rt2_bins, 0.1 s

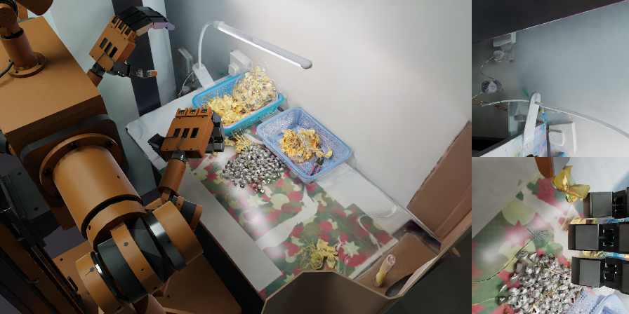R 333 62 66, 5 -8 -100, -98 16 -6, 33, tips -131 -55 130, -144 -102 125, -109 -120 125, -87 -146 113. L 406 434 164, 57 2 -82, 54 75 39, 121, tips -132 38 143, -217 178 106, -192 209 104, -161 233 94. Camera -44 -709 1049, 37 53 -76, 82 -58 0

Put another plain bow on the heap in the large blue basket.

0 128 128 132 128 128 128 182 128 128 128 128 128 128 128 128 128 128 128 128 128 128 128 128 128 128 0 128 128 128 128 128 128 128 128 128 128 128 128
